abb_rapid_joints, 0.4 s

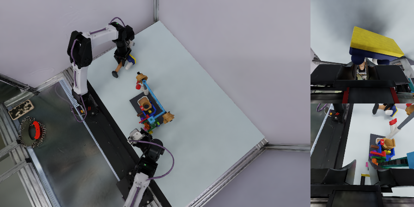R joints 30 66 26 0 -53 -42, 175 -62 112, 0 92 -40, 98 7 16, 41. L joints 16 125 98 -71 1 -12, 338 393 52, -12 -7 -99, 48 -88 0, 24. Camera 217 -169 955, 15 21 -97, 81 -59 0
T_ROB_R: MoveAbsJ [30.0,65.9,26.4,0.5,-52.9,-42.5], vmax, fine, tool0;
T_ROB_R: g_MoveTo 40.7;
T_ROB_L: MoveAbsJ [16.1,124.9,98.1,-71.1,0.8,-12.0], vmax, fine, tool0;
T_ROB_L: g_MoveTo 23.9;

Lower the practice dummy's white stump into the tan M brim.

T_ROB_R: g_MoveTo 40.3;
T_ROB_L: MoveAbsJ [16.1,123.8,99.1,-73.3,1.5,-12.6], vmax, fine, tool0;
T_ROB_L: g_MoveTo 0.0;
